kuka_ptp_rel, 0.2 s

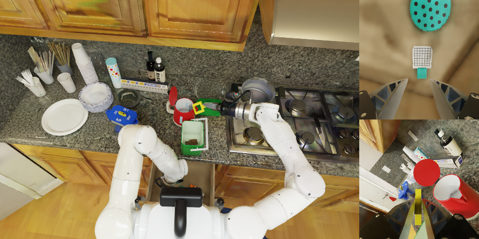R joints -3 -27 6 -81 118 46 29, 560 -111 253, 37 89 -27, 53 -45 -72, 10. L joints -22 -96 61 -109 -129 36 13, 249 89 -154, -6 22 -97, -96 -28 0, 34. Camera -104 6 1113, 55 1 -83, 3 -100 1

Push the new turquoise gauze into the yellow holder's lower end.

R: GRIP(0.0)
L: PTP_REL {A1 0.88, A2 1.58, A3 -0.99, A4 -0.03, A5 0.64, A6 1.38, A7 1.44}
L: GRIP(34.2)
